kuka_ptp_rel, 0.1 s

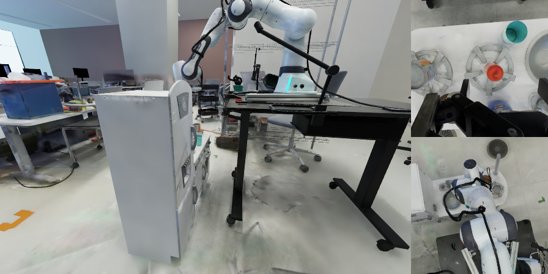R joints 2 63 2 -88 -1 139 6, 610 47 197, -21 1 -98, 2 100 1, 88. Camera 226 1101 442, 23 -91 -34, -97 -25 1

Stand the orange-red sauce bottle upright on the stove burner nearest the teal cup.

END
